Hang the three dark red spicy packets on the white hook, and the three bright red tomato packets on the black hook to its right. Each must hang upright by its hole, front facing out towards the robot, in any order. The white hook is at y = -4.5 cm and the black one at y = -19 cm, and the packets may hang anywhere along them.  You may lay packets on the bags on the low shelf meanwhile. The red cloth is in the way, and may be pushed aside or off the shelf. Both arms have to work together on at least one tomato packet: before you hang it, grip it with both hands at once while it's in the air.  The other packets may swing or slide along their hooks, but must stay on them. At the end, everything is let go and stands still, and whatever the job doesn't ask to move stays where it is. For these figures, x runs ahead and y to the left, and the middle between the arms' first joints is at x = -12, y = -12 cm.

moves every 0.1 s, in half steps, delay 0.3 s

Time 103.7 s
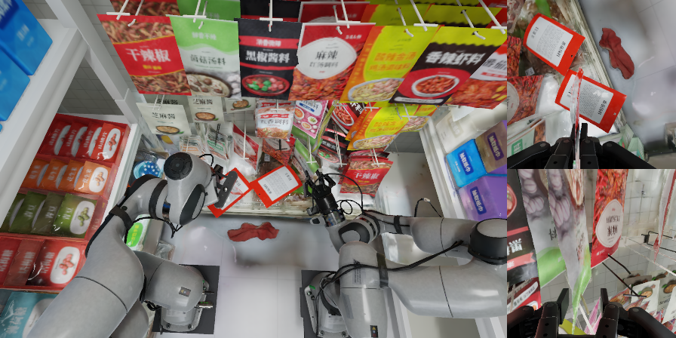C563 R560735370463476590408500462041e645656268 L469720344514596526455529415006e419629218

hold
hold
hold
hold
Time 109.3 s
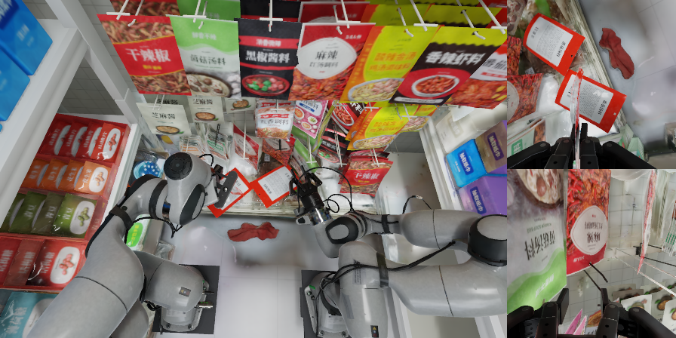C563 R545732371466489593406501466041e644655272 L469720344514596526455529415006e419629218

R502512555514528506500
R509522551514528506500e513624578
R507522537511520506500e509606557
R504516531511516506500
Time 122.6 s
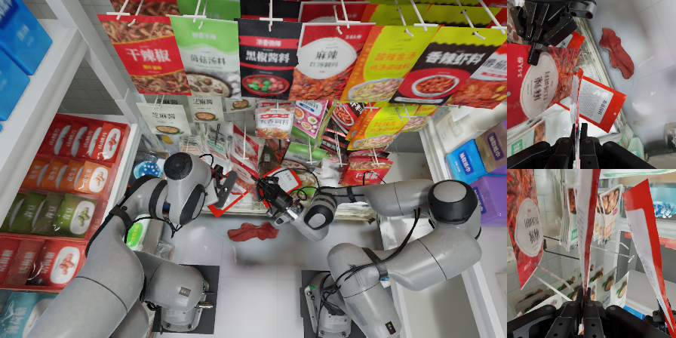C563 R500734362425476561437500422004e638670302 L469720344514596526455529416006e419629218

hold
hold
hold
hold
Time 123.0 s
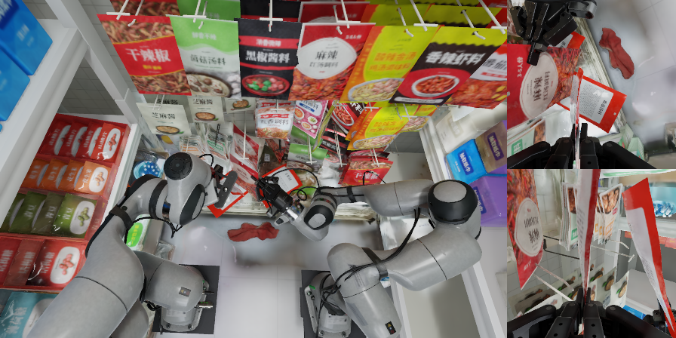C563 R500733362425476561437500422004e638670302 L469720344514596526455529416006e419629218

hold
R505496520511496509497
R510492537521492519497
R507494534519492518497
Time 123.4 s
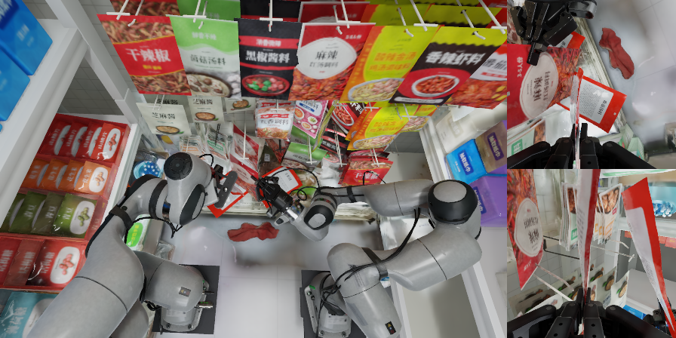C563 R500733362425476561437500422004e638670302 L469720344514596526455529416006e419629218

R499506525514494512497
R487510509507496507497
R486508505505498506497
R489508502504498504497
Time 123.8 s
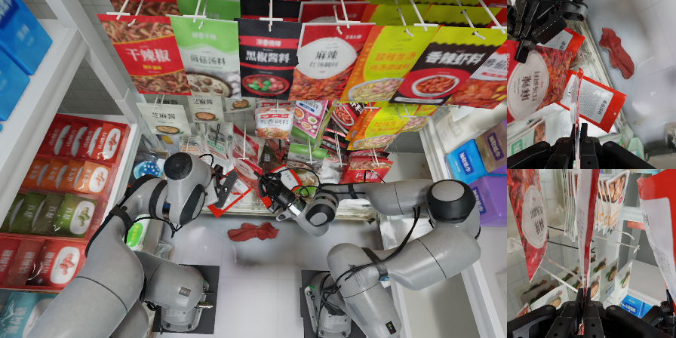C563 R503731366425468558438501421004e638671302 L469720344514596526455529416006e419629218

R491512508
R495516515
R495518521
R499520525
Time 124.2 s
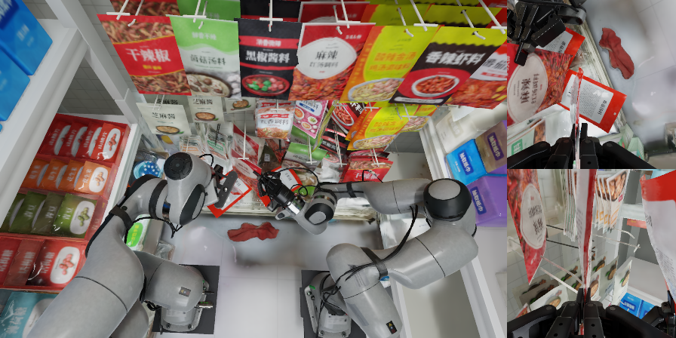C563 R503732366425466557439501421004e638674304 L469720344514596526455529416006e419629218

R502520528
R501518524
R499514520
R500512511
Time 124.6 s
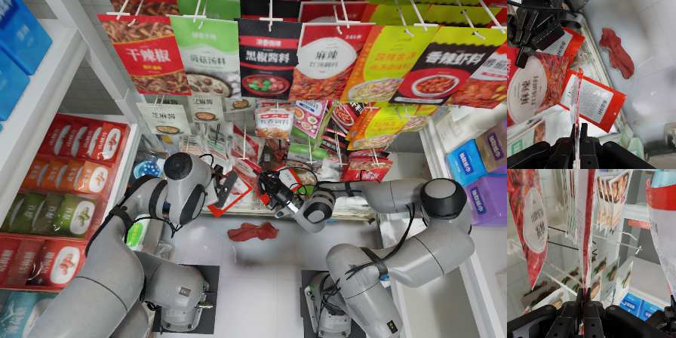C563 R503734369425465557439501421004e637677305 L469720344514596526455529416006e419629218

R500508506
R497508506
R495508510
R494510514
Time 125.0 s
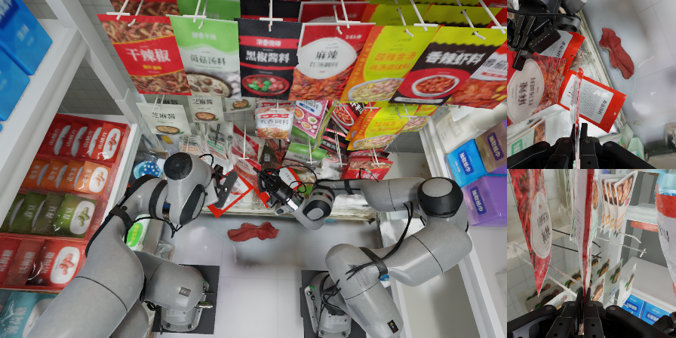C563 R503735372426465557439501421004e637678307 L469720344514596526455529416006e419629218

R494510517
R492510512
R493508507
R493508501
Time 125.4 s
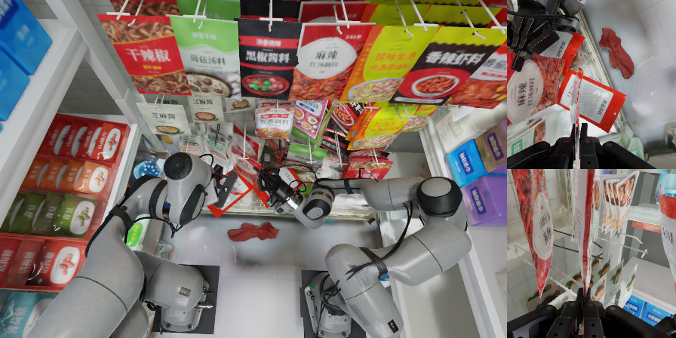C563 R503735373426465557439501421004e637678307 L469720344514596526455529416006e419629218

R493506498
R494506497
R496506498
R496506498
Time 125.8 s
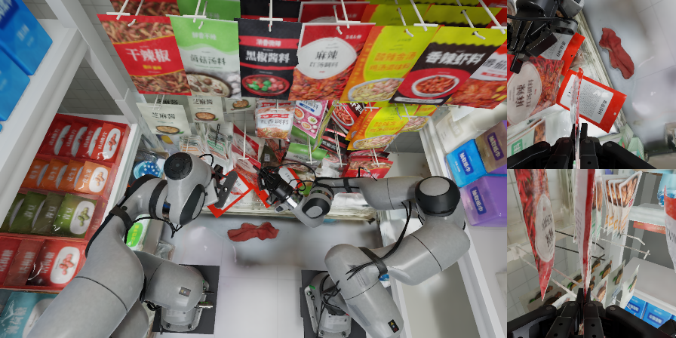C563 R503736375426464557439501421004e636679308 L469720344514596526455529416006e419629218

R496504498
hold
hold
hold
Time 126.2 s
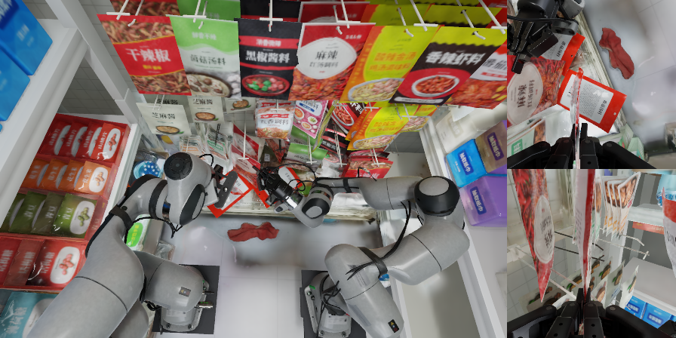C563 R502736374426464557439501421004e636679308 L469720344514596526455529416006e419629218

hold
hold
hold
hold
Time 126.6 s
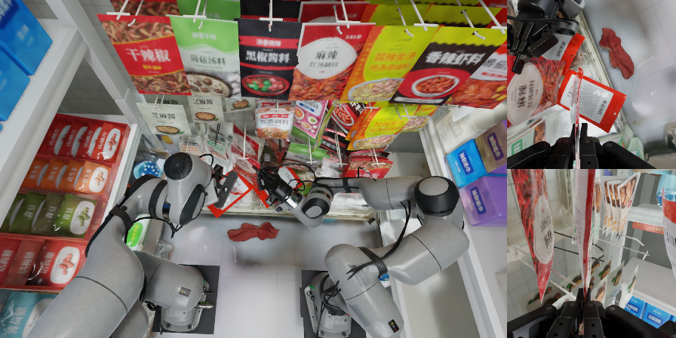C563 R502736374426464556439501421004e636680308 L469720344514596526455529416006e419629218

hold
hold
hold
hold
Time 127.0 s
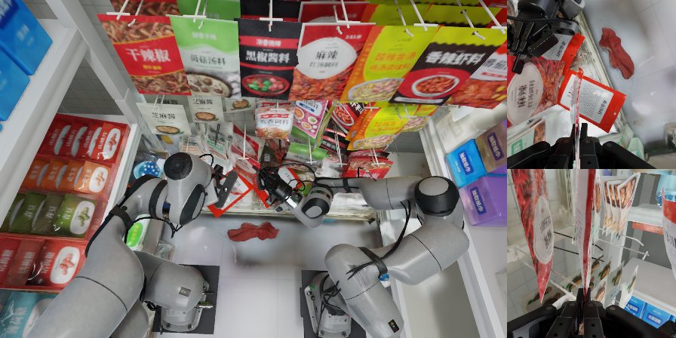C563 R502736374425464556439501421004e636680308 L469720344514596526455529416006e419629218

hold
hold
hold
hold
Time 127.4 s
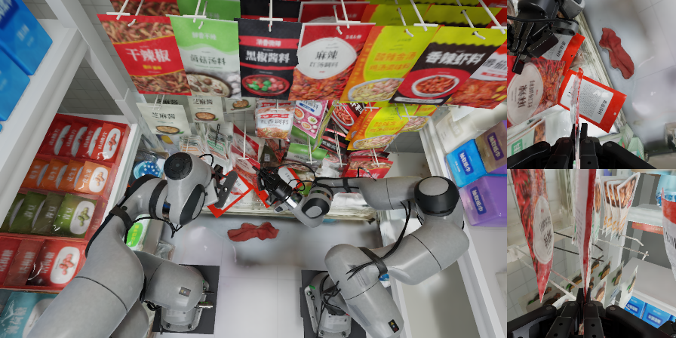C563 R502736374425464556439501420004e636680308 L469720344514596526455529416006e419629218

hold
hold
hold
hold
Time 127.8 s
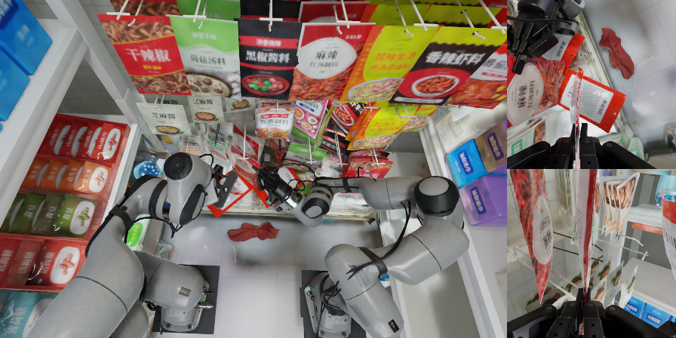C563 R502736374425465556440501420004e636680308 L469720344514596526455529416006e419629218

hold
hold
hold
hold
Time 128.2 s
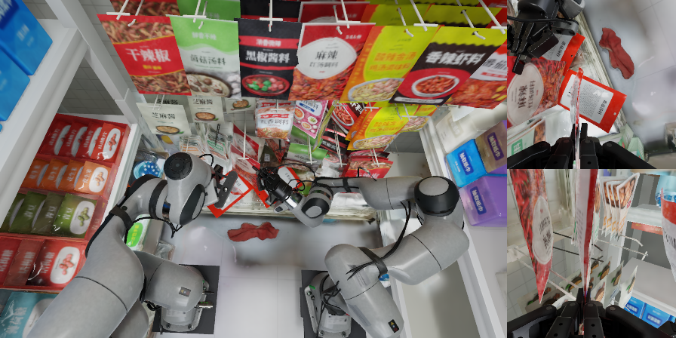C563 R502736374425465556440502420004e636680308 L469720344514596526455529416006e419629218

hold
hold
hold
hold
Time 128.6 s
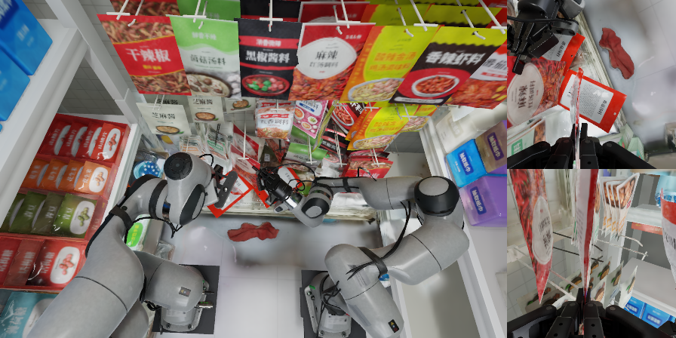C563 R502736374425465556440502420004e636680308 L469720344514596526455529416006e419629218

hold
hold
hold
hold
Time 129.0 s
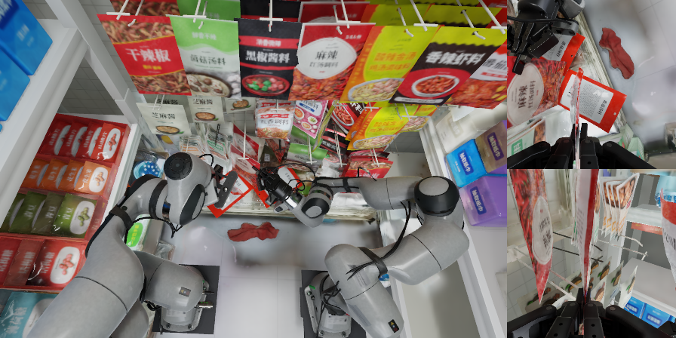C563 R502736374425465556440502420004e636680308 L469720344514596526455529416006e419629218

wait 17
R501500524500506500497
R500498547500512500497
R497498571500520500497
R495500592500526500497
R489498603503530500497
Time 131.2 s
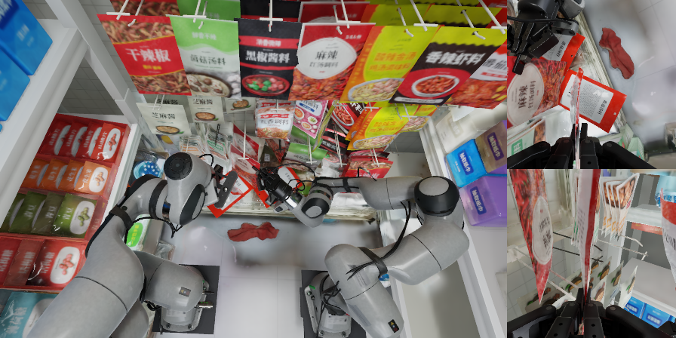C563 R502736375425465556439501420004e636680308 L469720344514596526455529416006e419629218

R486498608504532502497
R488498587504524502497
R491498561504518504497
R496496539504512504497
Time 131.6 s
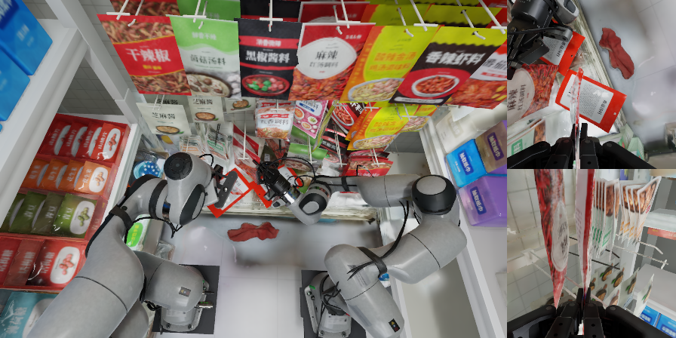C563 R502737383431467564432501427004e635681310 L469720344514596526455529416006e419629218

R500496530503510503497
R500494527504510502497
R500494527504508502497
R499496523504508502525
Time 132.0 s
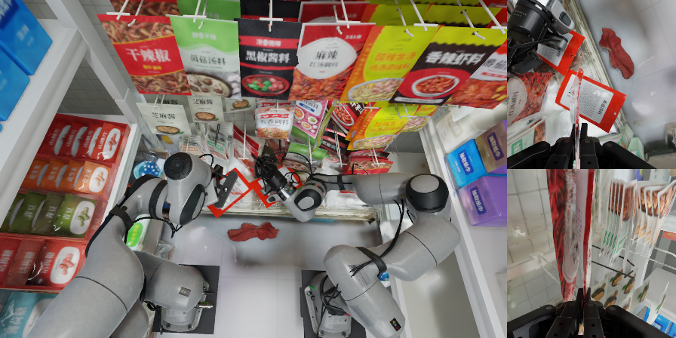C563 R501737389434466567428501430004e633685313 L469720344514596526455529416006e419629218

R498496515503504503525
R497496508501502501524
R497500500500500500510
R518500475
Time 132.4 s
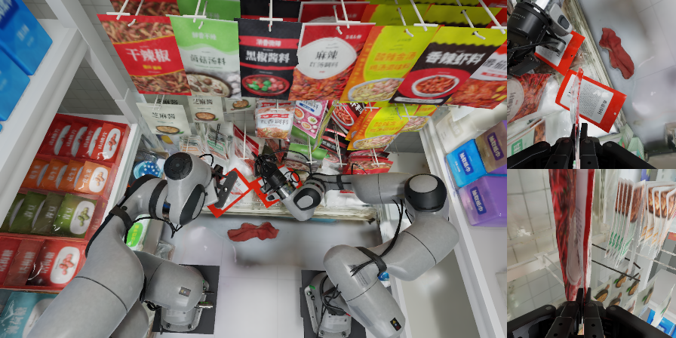C563 R502737392436466569426501433012e632686313 L469720344514596526455529416006e419629218

R539500453
R562498434
R584498420
R579494424
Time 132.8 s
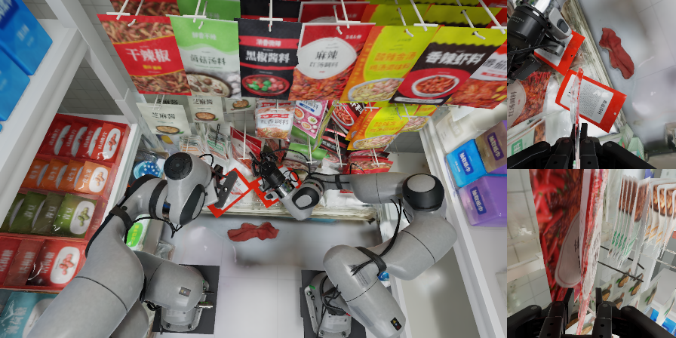C563 R501737393437465570425501433029e633688313 L469720344514596526455529416006e419629218

R586494431493504495500
R587492441485508492500
R575492455478516488500
R566494466468522483500
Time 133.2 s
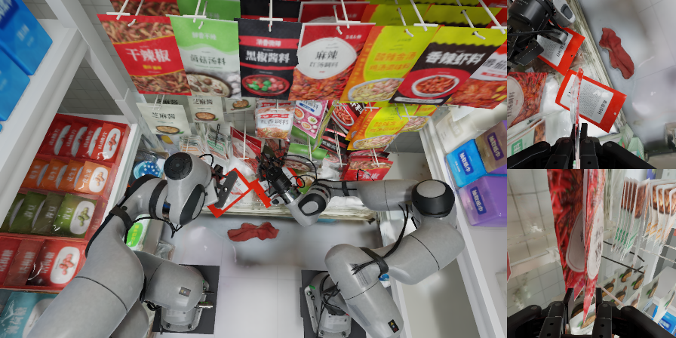C563 R510738388440465572423499436029e638687307 L469720344514596526455529416006e419629218

R552494474464524482500
R542494475464524482500
R542498480470528482507
R547500486474532483507
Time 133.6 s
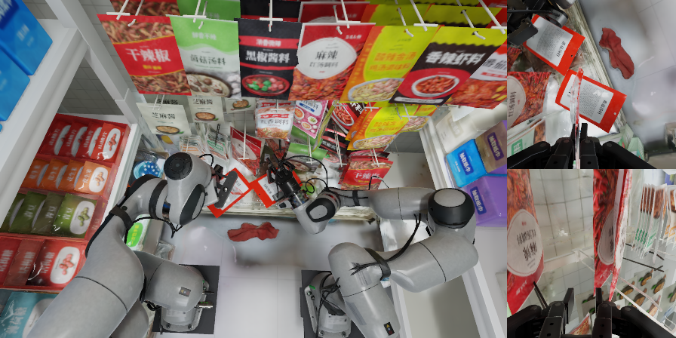C563 R521738386449476583416494447029e643681298 L469720344514596526455529416006e419629218

R551502493488536487506
R554498499502540490500
R541500497506530495500e506530503
R531506501511528498500e502554520
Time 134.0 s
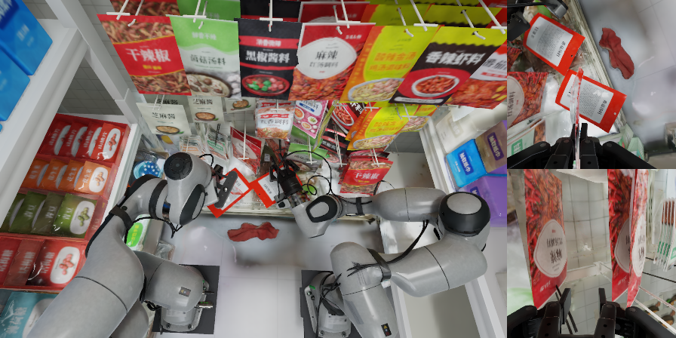C563 R526737387463493593407493463036e644675294 L469720344514596526455529416006e419629218

R523508504514524501500
R520506506517524501500
R508504503514516501500
R505502506515512502500
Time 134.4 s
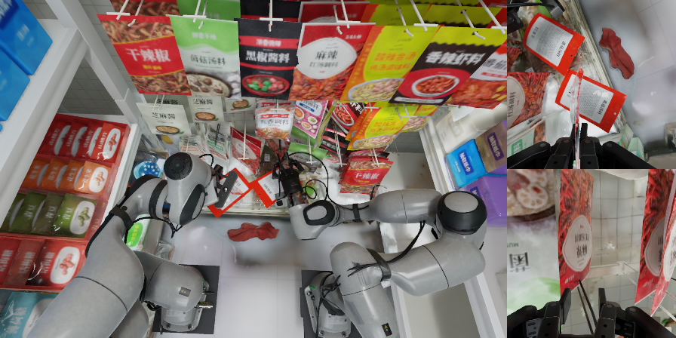C563 R533737389480491597402498479036e644677296 L469720344514596526455529416006e419629218

R507496505517512501500
R511494506520514501500
R511494506520514501500
R506494503518512502500
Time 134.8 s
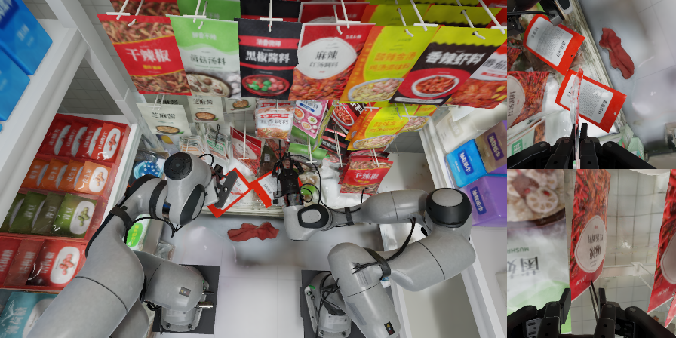C563 R536738391490486599401500490036e642685301 L469720344514596526455529416006e419629218

R501494499513506502500
R499494496510502502500
R497490491508498500500
R500488489508498500500
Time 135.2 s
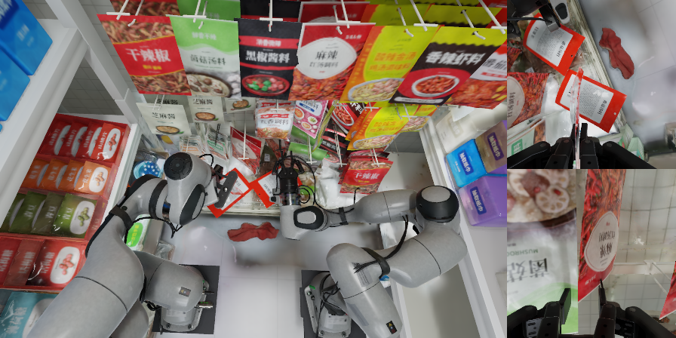C563 R538738393498480598400501498036e640691304 L469720344514596526455529416006e419629218

R500488489508496500500
R499488487507496502500
R500492489504498502500
R502494493
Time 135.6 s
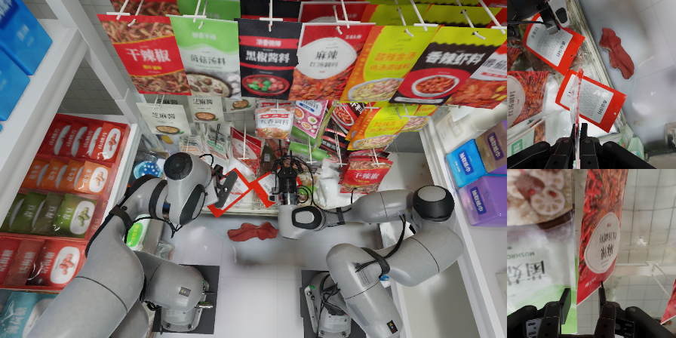C563 R538738393500479598400501500036e640693305 L469720344514596526455529416006e419629218

R503496494
R502496496
R502498496
R502498496
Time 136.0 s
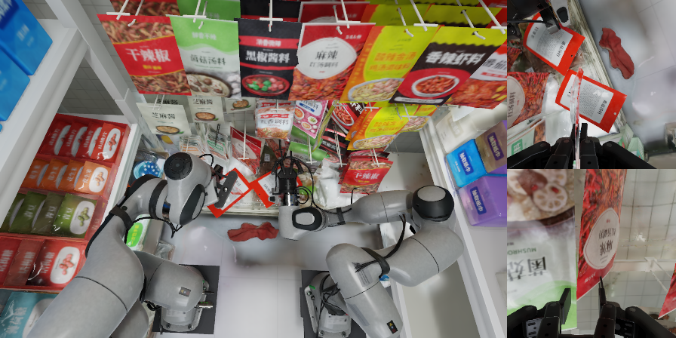C563 R537738392499476597400501499036e640694305 L469720344514596526455529416006e419629218

R502498496
R503500497
hold
R504500499
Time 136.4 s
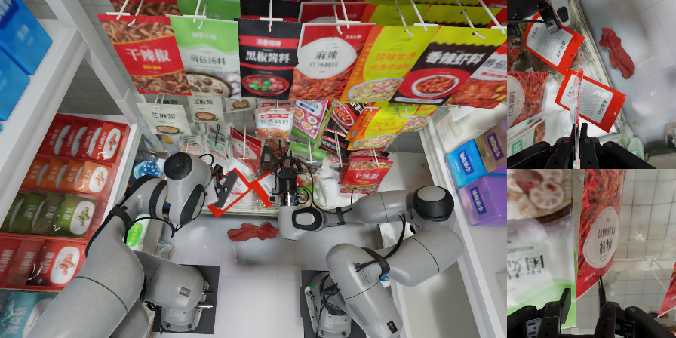C563 R537737392499476597400501499036e640694305 L469720344514596526455529416006e419629218

R506500500
hold
hold
hold
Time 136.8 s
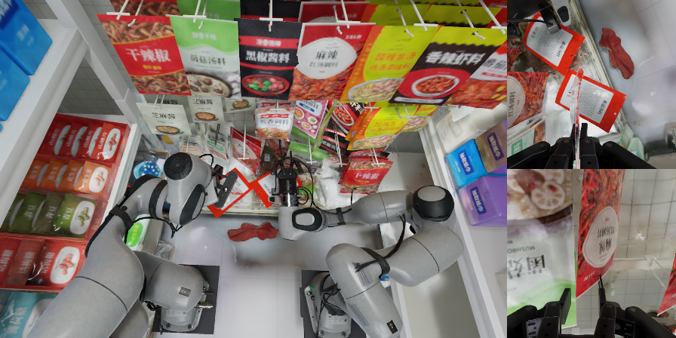C563 R537737392499476597400500499036e640694305 L469720344514596526455529416006e419629218

hold
hold
hold
hold
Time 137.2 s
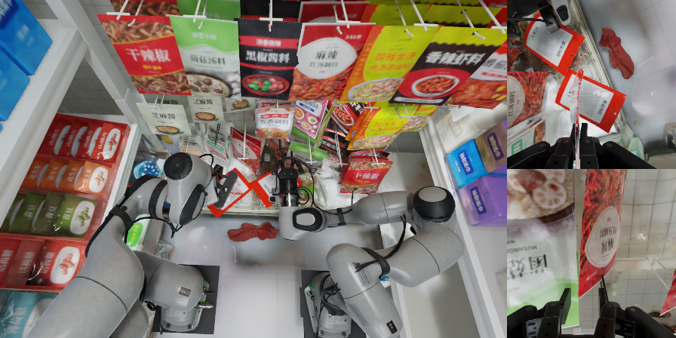C563 R538737392499476597400499499036e640694305 L469720344514596526455529416006e419629218

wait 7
R512502522
R525502542
R526502558
R520500566
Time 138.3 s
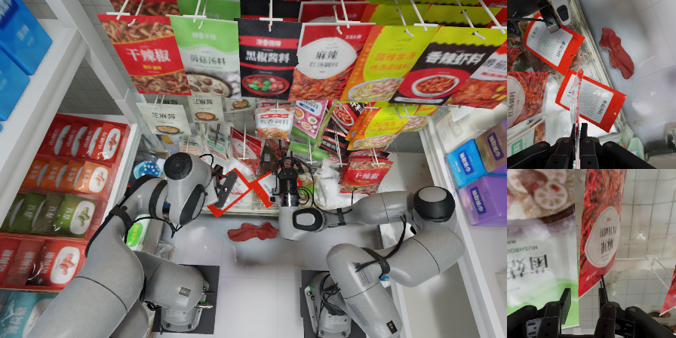C563 R538737392499476597400500499036e640693305 L469720344514596526455529416006e419629218

R509498568
R499498566
R495498568
R492502568e475494532
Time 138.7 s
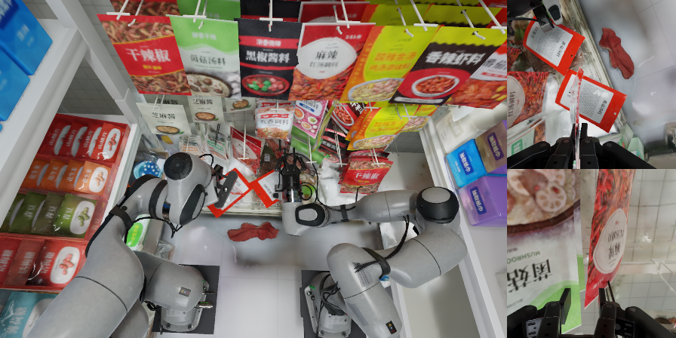C563 R541738397498476597400500498036e641692304 L469720344514596526455529416006e419629218

R481504556499484501500e482472522
R471504546500470500500
R466502537500458500500
R471494530504452499500
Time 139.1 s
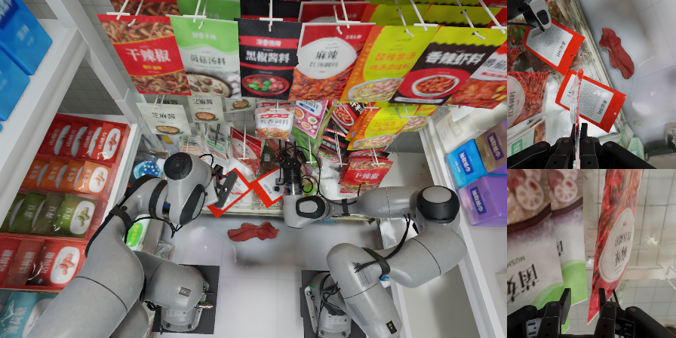C563 R542737404498476597400500498036e640690304 L469720344514596526455529416006e419629218

R472488526504448499500
R475486523504448499500
R484486521504464499500
R491484519504480499500
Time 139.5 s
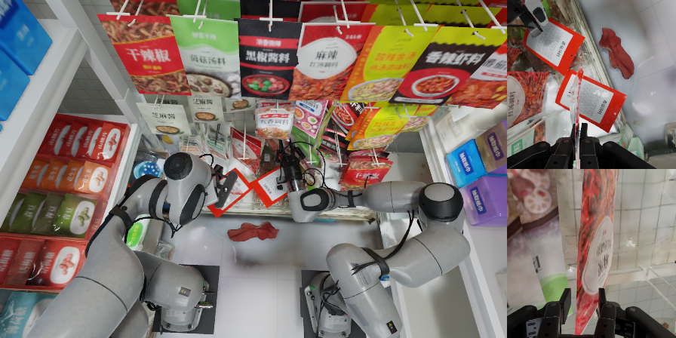C563 R537740408478477595403499478036e639684305 L469720344514596526455529416006e419629218

R494484517504492499465
R491484514504496502465
R491484514504498502468
R491486514506498503485
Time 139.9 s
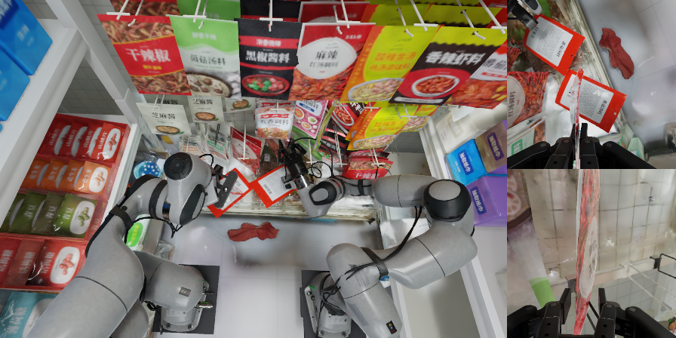C563 R536739409461478590408500460035e638675304 L469720344514596526455529416006e419629218

R494486514506500503494
R494486514506500503495
R493484504
R493482493
